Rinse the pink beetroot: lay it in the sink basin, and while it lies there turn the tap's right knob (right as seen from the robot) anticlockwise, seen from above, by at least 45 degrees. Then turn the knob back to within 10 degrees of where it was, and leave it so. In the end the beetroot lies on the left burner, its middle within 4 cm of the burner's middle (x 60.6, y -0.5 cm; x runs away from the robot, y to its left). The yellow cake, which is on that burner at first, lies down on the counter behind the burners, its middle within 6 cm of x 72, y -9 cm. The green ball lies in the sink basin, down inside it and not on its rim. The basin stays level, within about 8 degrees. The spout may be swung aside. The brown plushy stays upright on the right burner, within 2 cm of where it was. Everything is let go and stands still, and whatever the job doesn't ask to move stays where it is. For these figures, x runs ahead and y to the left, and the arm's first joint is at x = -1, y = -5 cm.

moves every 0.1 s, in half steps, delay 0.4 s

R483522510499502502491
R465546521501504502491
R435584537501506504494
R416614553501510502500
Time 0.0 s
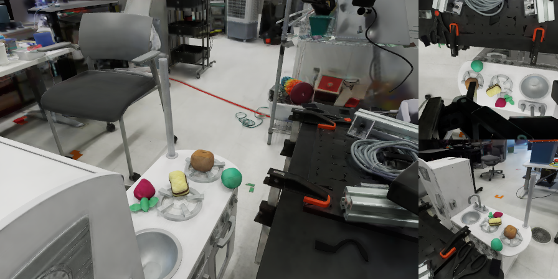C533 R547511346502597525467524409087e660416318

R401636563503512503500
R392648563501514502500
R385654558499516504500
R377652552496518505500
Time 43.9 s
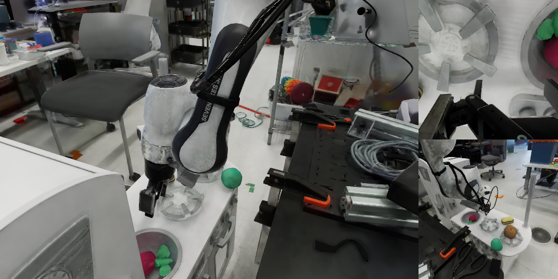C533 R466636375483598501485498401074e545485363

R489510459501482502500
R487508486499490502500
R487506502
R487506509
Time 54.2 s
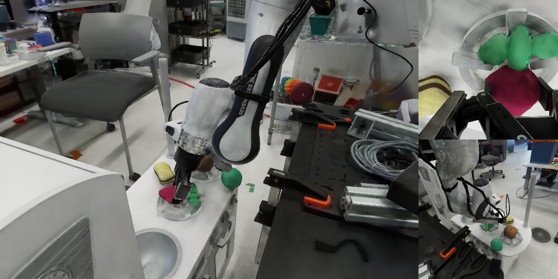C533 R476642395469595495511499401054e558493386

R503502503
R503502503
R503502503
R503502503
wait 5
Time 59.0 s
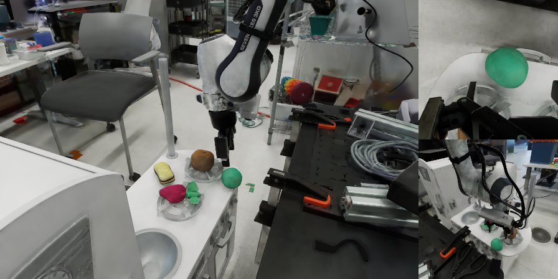C533 R515627419516598492479496402087e565469392

hold
R504528499
R509556496
R512584493
R512606495
R508602500
R502594507
R499574512505496504500
R494558515507496504500
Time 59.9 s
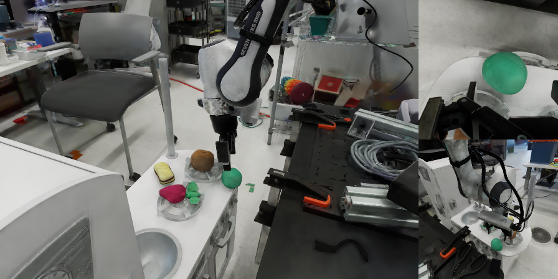C533 R518633416517598490478494403087e565473393

R491540516507496504500
R491528516507494504500
R492522514507494504460
R494518513507494504460
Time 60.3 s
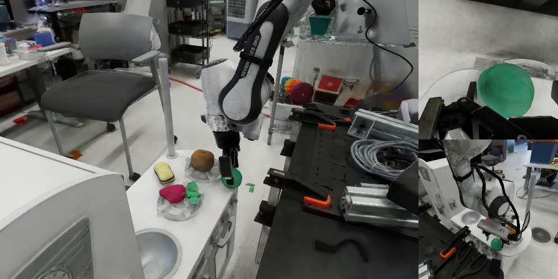C533 R519643415518598489477493403087e564481394

R495518511507494504460
R497518512507494504460
R497518510505494504460
R498514508503496503460
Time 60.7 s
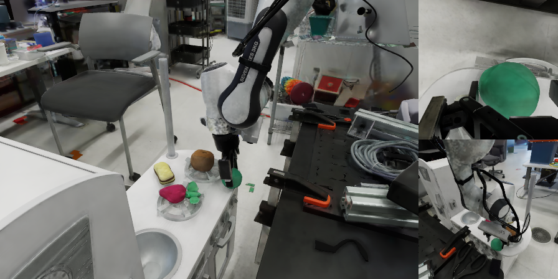C533 R519644416517598489477493403073e564483394

R498510506504496501460
R500510506502498501460
R501510504
R501510504
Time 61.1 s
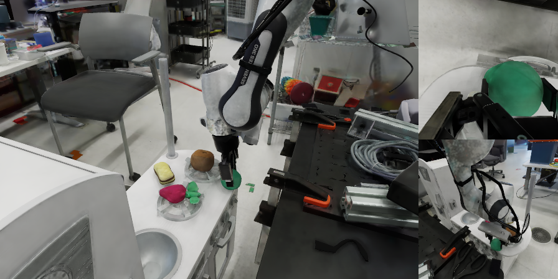C533 R518645416516598491479494402060e563484393

R501510504
R501510504
R498486501
R496460499
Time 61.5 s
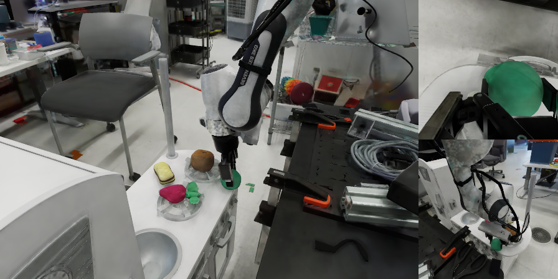C533 R518645416516598491479495402060e563483393

R493430496
R495404490
R502412486
R509428482
R517450478
R521468477
R521474479
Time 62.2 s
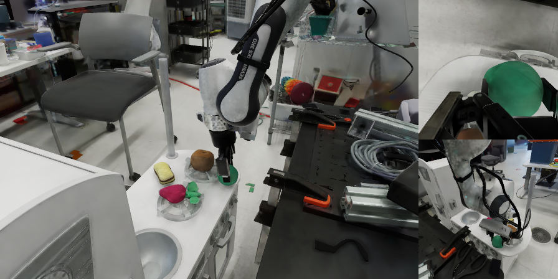C533 R515639418515599493480496402060e563480392

R518476480
R513476485
R510480488
R506486493
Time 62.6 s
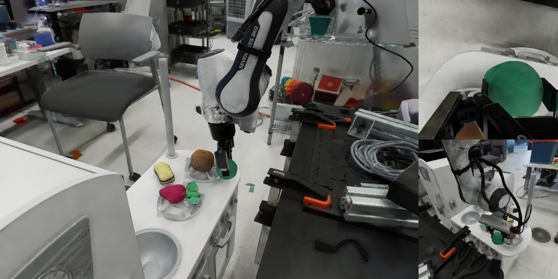C533 R515636417515599493481496402060e563475392

R505494497
hold
R501504502
R499506502
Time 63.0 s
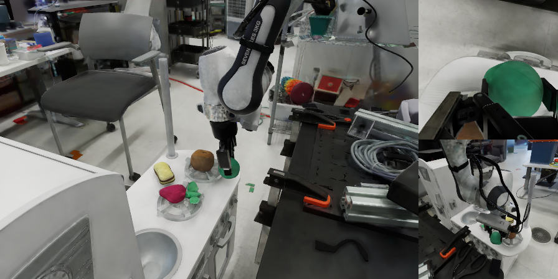C533 R516633415516598492480496402060e563472392

R498506501
R496506501
R496506501
R498506501
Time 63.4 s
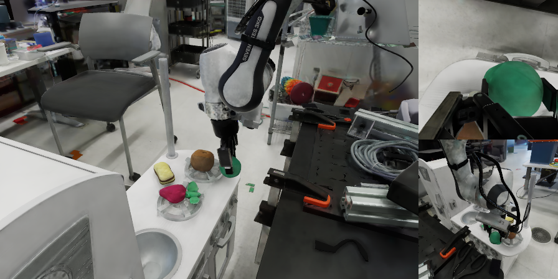C533 R517632415516598492479495402060e564471392

R497506503
R497506503
R486484490501500502490
R476462476
R443454440502500507490
R417448405504500507490
R401460376505500510490
R393474359507500512490
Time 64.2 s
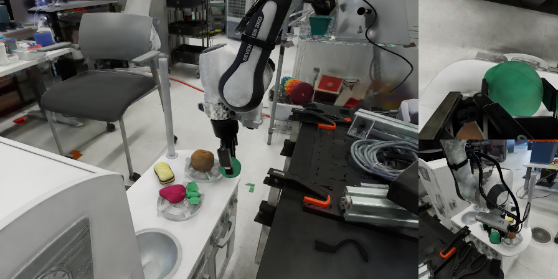C533 R516632414516598491479495402060e563471391

R393496359508500515490
R396512364508500517490
R395530372507502519490
R393546382507502521490
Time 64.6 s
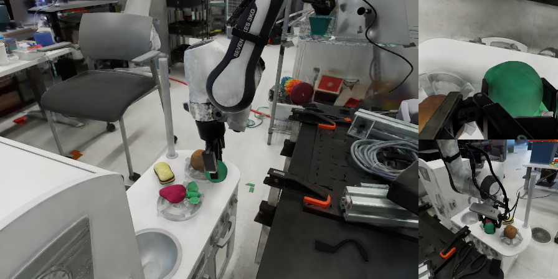C533 R502627399512599492480495402060e558469384

R388564391507502521490
R384578396509502519490
R386600405508502517490
R387614409508502517490
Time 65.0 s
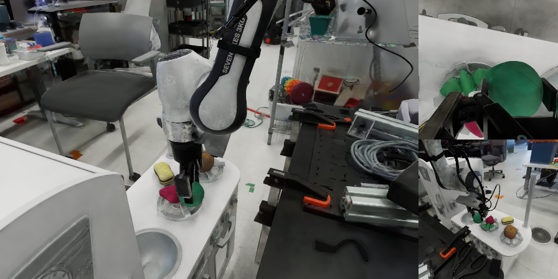C533 R486628376505600494481495402060e550472372

R408622436506502516490
R430626463506502514490
R453610491505504510490
R464590508504504509490
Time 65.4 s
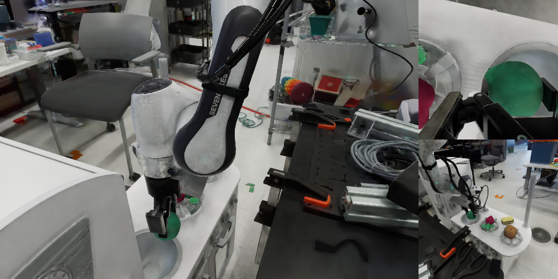C533 R473638358499600496481496402060e545484361

R471566514504502507490
R474548511503500505490
R477528508
R480516503
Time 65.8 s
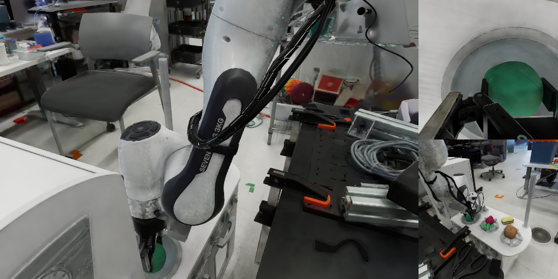C533 R467654352496600497480496402060e544501354

R482508499
R487504496
R489504495
R493504496
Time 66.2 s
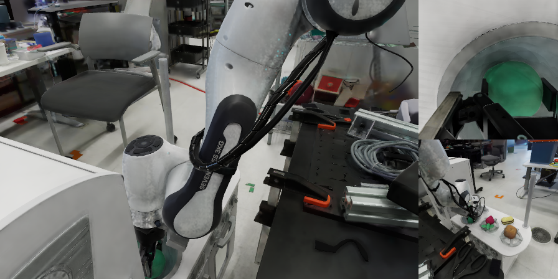C533 R466659353494600498479497402060e546509354

R496506499
R499504504
R501502504
R503500505
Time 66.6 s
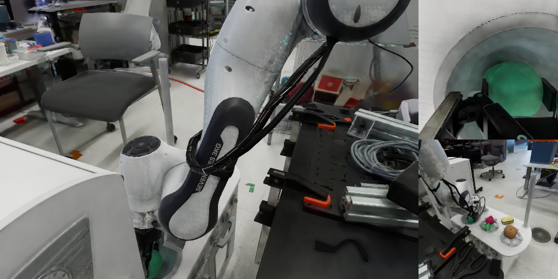C533 R464659353494600498480497402060e546510353

R503500505
R503500505
R503500503
hold
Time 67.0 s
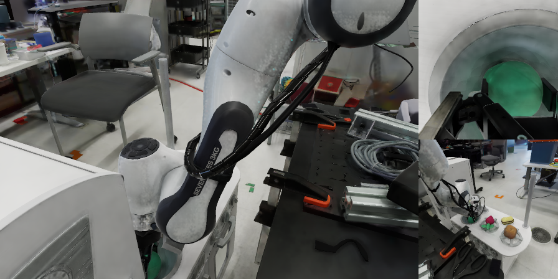C533 R464660352493600498481497402060e546511352

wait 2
R502500501500502500518
R502500501500502500518
R502500501500502500518
R502500499500502500511
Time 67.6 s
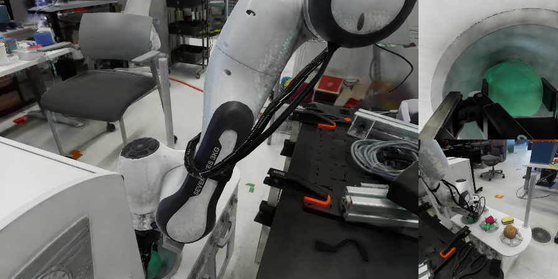C533 R464660353494600499481497402060e546511352

R499498496
R497496495
R497496495
R497496495
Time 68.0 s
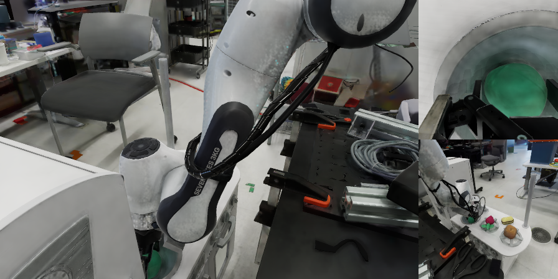C533 R464660354494600499480498402078e546511352

R497496495
R497496495
R497496497
R498496499
R507478498
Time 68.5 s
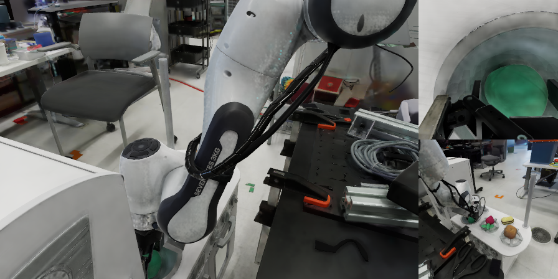C533 R464661353494600499480498402078e546511352

R515460498
R526430505
R535406514
R537380538502502494510
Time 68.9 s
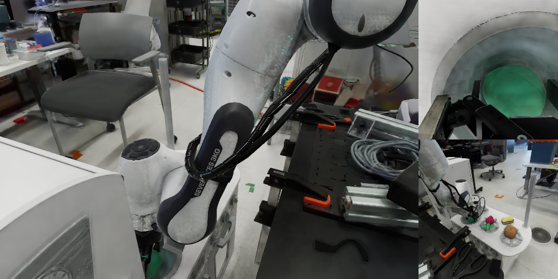C533 R464660353494600499479498402078e546510352

R538360555502504492510
R535338573501506490507
R536324583501510488500
R540326584501508484500
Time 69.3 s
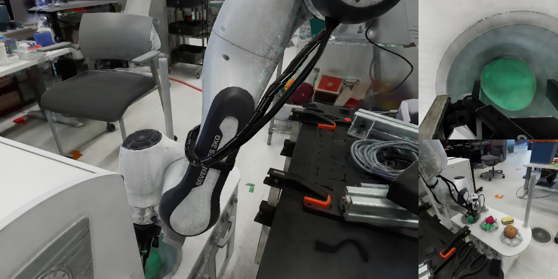C533 R464651353492600499479497402080e544499353

R540332578499508483500
R539366553498504487500
R535400531497500489500
R533446508496498491500
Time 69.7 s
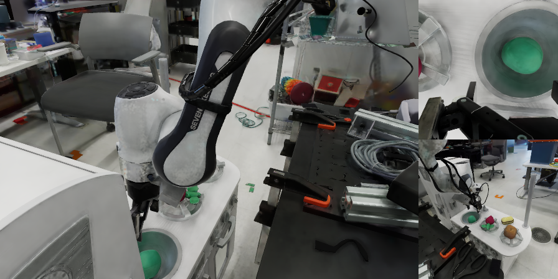C533 R464629366494600501473499404087e544480359

R529476494496496493500
R524494488495494494500
R520500489495494494500
R516498494495494496500
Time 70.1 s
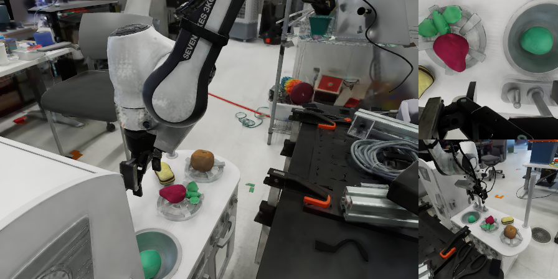C533 R465611375498600502469501405087e548465362

R512496495495496496500
R509494498
R506494500
R504494499
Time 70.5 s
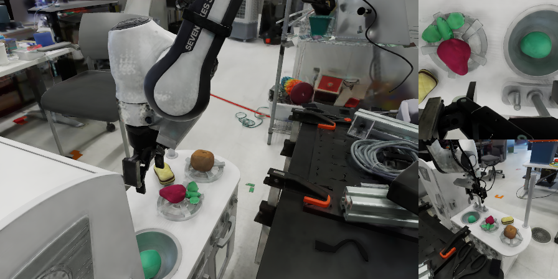C533 R467611374499600501470501405087e548463363

R502496499
hold
hold
hold
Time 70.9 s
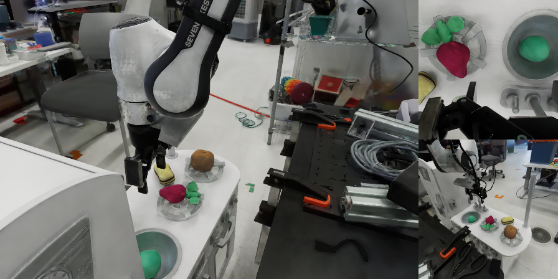C533 R468610374500600500471500404087e549463364

hold
hold
hold
hold
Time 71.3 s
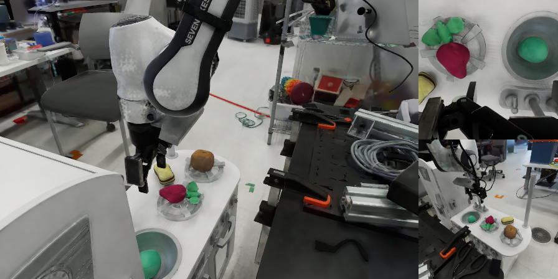C533 R468610374501600499471499404087e549462364

hold
hold
hold
hold
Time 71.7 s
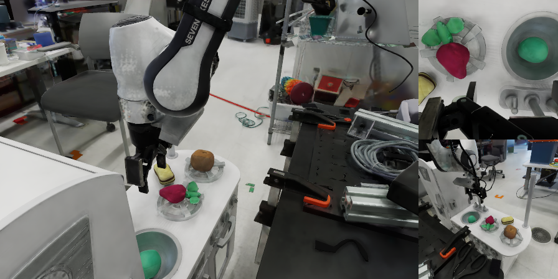C533 R468610374501600499471499404087e549462364

hold
hold
hold
hold
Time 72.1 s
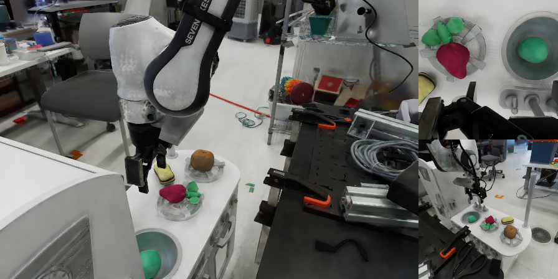C533 R468610374501600499471499404087e549462364

hold
hold
hold
hold
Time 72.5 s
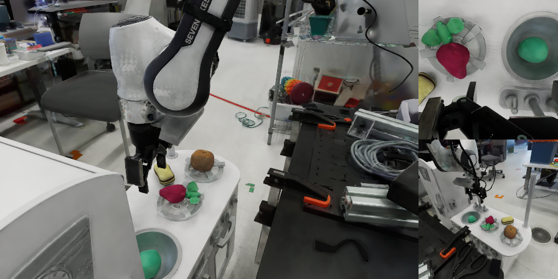C533 R468610374501600499471499404087e549462364

done
